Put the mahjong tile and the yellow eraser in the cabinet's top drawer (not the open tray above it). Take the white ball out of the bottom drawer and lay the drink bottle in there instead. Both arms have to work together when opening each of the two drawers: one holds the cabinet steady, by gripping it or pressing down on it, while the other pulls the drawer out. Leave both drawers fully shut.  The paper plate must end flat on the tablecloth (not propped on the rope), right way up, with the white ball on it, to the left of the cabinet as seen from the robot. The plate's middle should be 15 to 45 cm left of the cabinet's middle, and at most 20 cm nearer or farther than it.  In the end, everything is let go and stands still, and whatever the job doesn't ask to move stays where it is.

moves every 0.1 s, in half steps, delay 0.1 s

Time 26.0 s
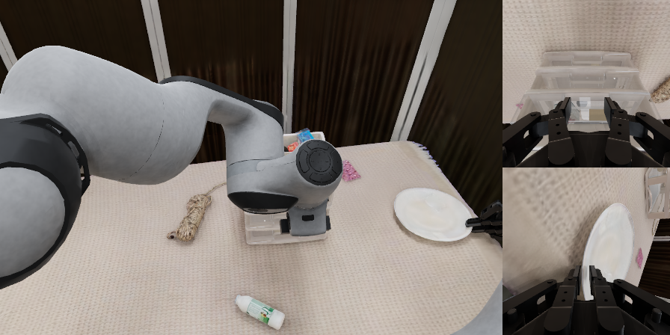C542 R642695404433563539446422532008e608580324 L521660392496585552400500492042e447547297

R499498502500500500495 L502498501
R500500500500502500495 L502494484
R502492501500502500495 L496490454
R503482499 L492484433
R507460498 L462482432
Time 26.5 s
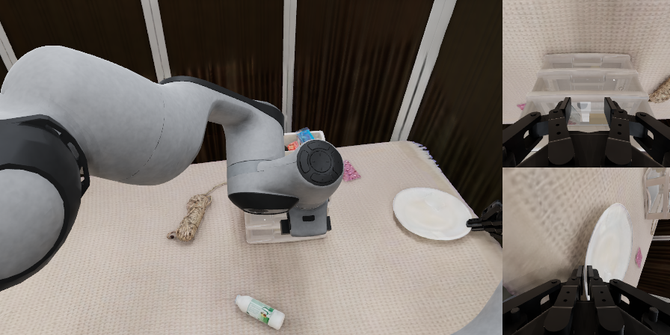C542 R642694404433563539446422532005e608579324 L521660389496585552400500492042e447546295

R508446495 L436482443
R512434490 L407482451
R511434487 L395482449
R511432487 L392478448
R511432489 L393480448
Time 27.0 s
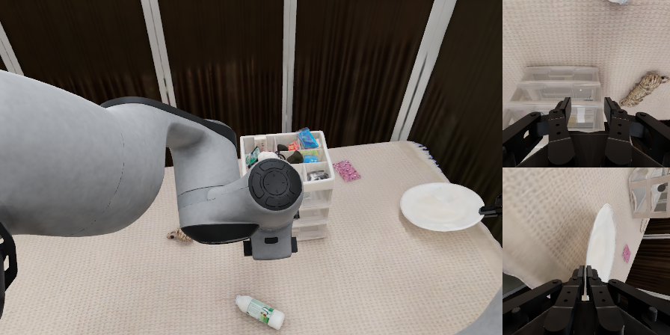C542 R644679403433563540446422532003e606572320 L502655375495585552400500492042e446538271

R509450493 L410484457
R504470495 L424486462
R501492498 L454490476
L470492484
L490496492
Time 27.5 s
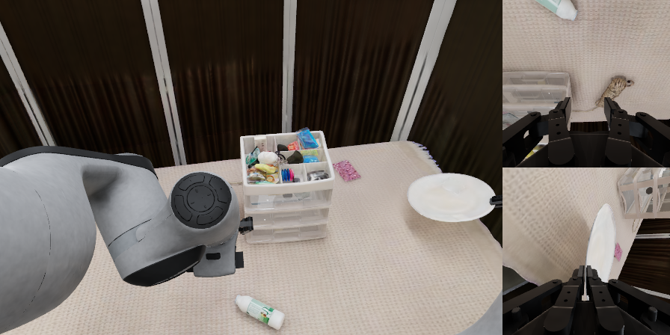C542 R646670402433563540446422532003e604568317 L482652366495585552400500492042e445537250

L497498497
hold
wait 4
R489500489 L487498499
R479500481500498500497 L476498501498500499500
R452500458500494500497 L443500504494500500500
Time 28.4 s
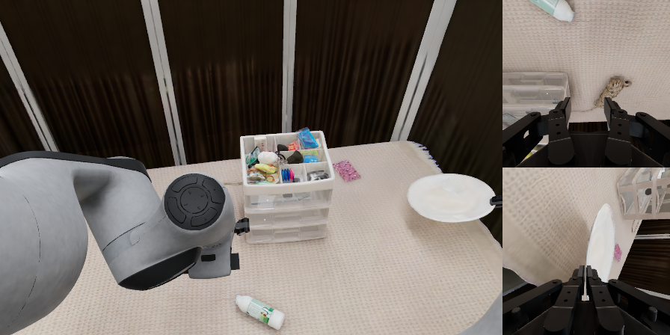C542 R645670400433563539446422532003e603567316 L480652366496585552400500492042e444537249

R432500444501494498497 L422502507490500498500
R408502426501494498497 L394500508485500499500
R399502416501494498497 L383498509484500498500
R396502413501492498497 L377498508482500497500
R398502414501494498497 L379498509484502498500
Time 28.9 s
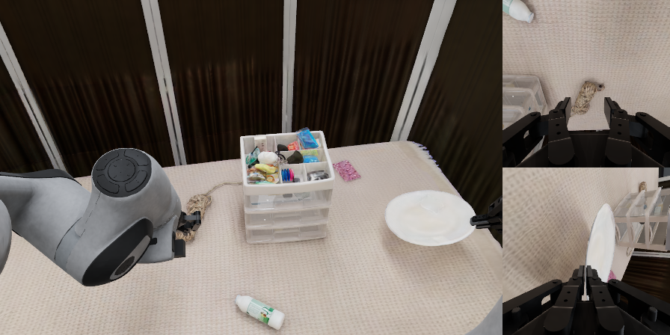C542 R624670384430562535444422528003e594554308 L455652368496591542400500491042e435536248

R398502416501494498497 L381500510482502497500
R396502415501492498497 L381498510482500497500
R392502424501492498497 L395500511485502499500
R387502433501492498497 L410502510487502499500
R378502449501492498497 L443504508492500499500
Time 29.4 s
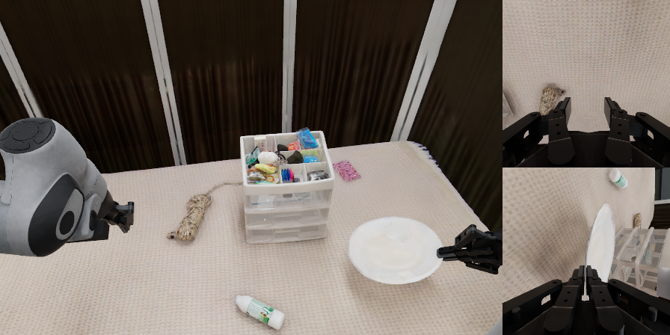C542 R597670363427562529443422524003e580542293 L425651369498596529400500491042e427536249

R374502460501492498497 L464500505494500500500
R373502479501492498497 L488500504
R371502489501492498497 L496502500
R368502496501492498497
R368502498501492498497
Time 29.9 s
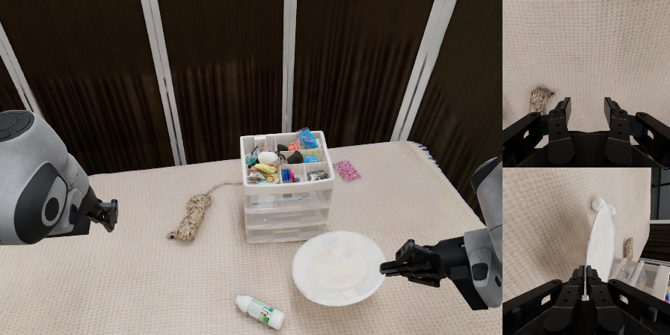C542 R564670355425562523441422518003e568537281 L418652370498597526400500491042e426536252

R370502499499492497497
R370502504501492498497
R370504508501494498497
R372504511501496498497
R372504515501496498497
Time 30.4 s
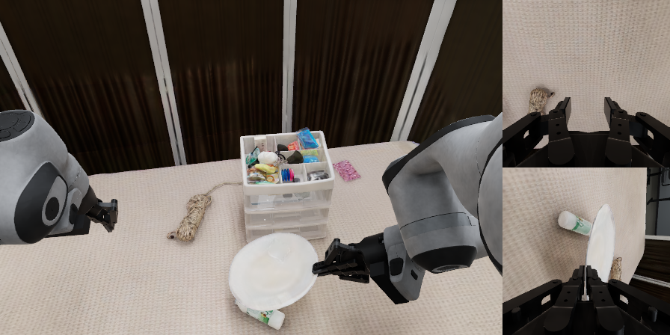C542 R529670356424562516439422513003e559536277 L418652370498597526400500491042e426536252

R372504519501496498497
R373506524501496498497
R375506525500496500497
R373504524
R375506525499498497497
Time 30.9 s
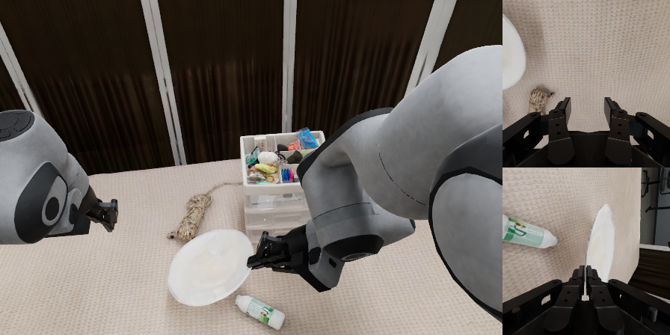C542 R495670360423562512439422510003e553537284 L418652370498597526400500491042e426536252

R373506524499496497497
R372506526501496498497
R381512525501496498497
R389518521501496498497
R421538517
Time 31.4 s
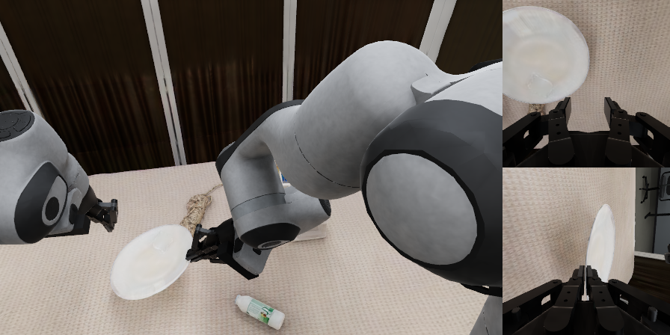C542 R462671365422563508438422507003e545543299 L418652370498597526400500491042e426536252

R452558514
R485576505
R496576505
R502566501
R502554501
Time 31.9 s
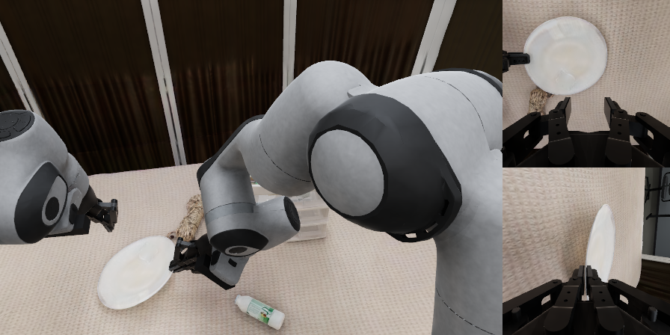C542 R452686368422563507438422507003e538553314 L418652370498597526400500491042e426536252

R500540500
R501538498
R501524498501498498520
R501510498501498498519
R501502496501500498518
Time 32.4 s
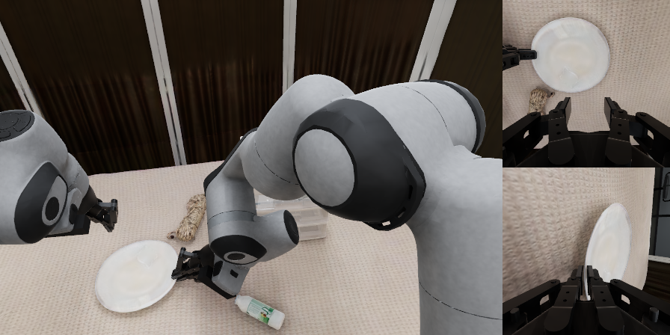C542 R452694368422562507438422506010e536558320 L418652370498597526400500491042e426536252

R503500497499500497509
R517500496
R529498496
R543480493501500498500
R548466493500500496500
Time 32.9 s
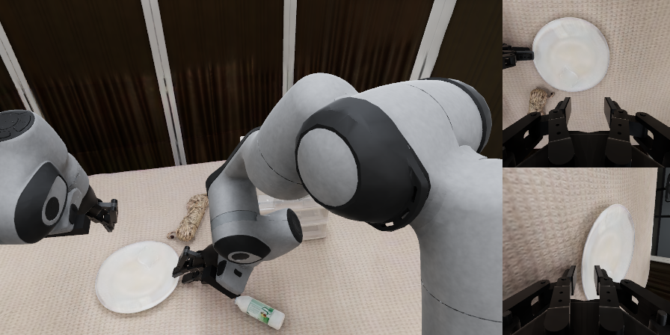C542 R456694368423564507437423506024e538556318 L418652370498597526400500491042e426536252

R554434493501498487500 L511502500
R554414493500496483500 L523504500502500501500
R577408502498496478500 L555510497506500500500
R599422506497496475500 L576514497510500502500
R615436514497496473500 L602518492512500502500
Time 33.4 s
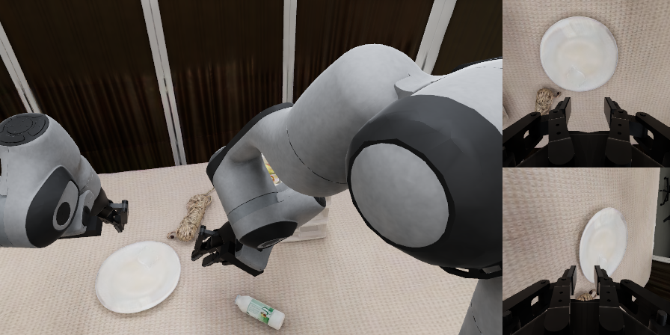C542 R472675368432573506427432504024e545543299 L426653370498596528400500492042e427536253

R610436515498494478500 L612516494515498501500
R608436514498494478500 L618518494515498501500
R610436515498496478500 L615522495514500503500
R612438515497496475500 L615522497514500503500
R608436514497496475500 L617520498515498501500
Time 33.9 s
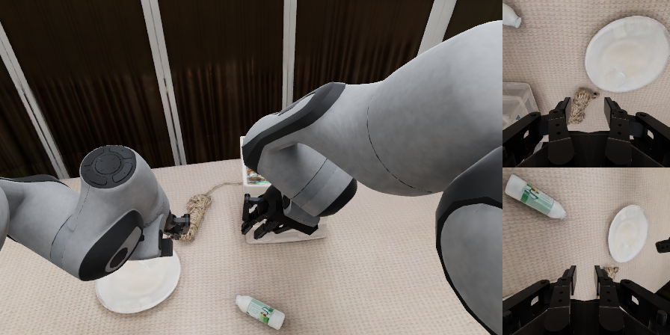C542 R501658373449586504414449501024e553537279 L456658369497592539400500492042e434536256

R609434516499496476500 L615520497515498501500
R609434518499494476500 L616520500515498501500
R604436531499494476500 L616526506515498501500
R598438546497496473500 L613532512514500503500
R583446573497496473500 L611542523516500504500
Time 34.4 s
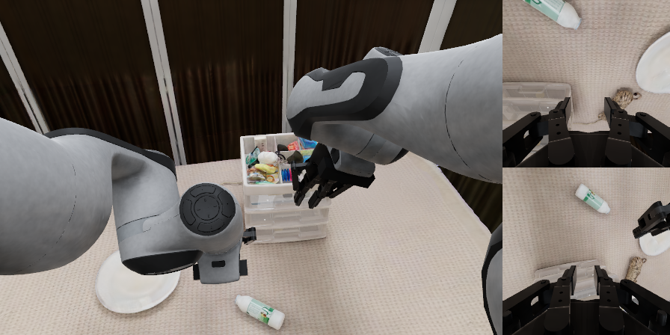C542 R529641380469595502405469497024e556536270 L487664368496587549400501492042e444537268

R569454589497494473500 L613548531516498502500
R545468612499494474500 L603556540515498499500
R531474619499496476500 L597560544515500501500
R515480611497496480500 L580552542513500501500
R514484598498496482500 L572544536513500501500e537550570
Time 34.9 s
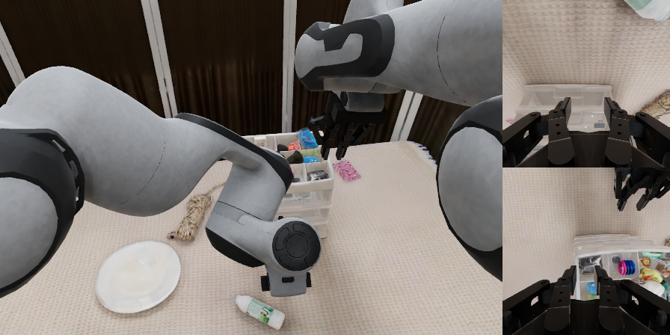C542 R543631406492600501401492493024e558538288 L514677376495580559400500491042e447546296

R510488564499498487500 L546524524509500499500e531530536
R501492537498500493500 L528514515506500500500
R498496512 L508504507
R500500504 L500500504
hold
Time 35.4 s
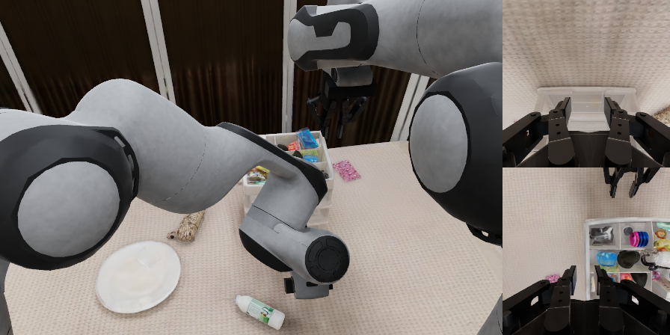C542 R545628418500600500400500492024e559542301 L523683380494577563400499491042e453554306

hold
hold
hold
R498510499 L500508506
R498520499 L498516512
R497544501 L496544526
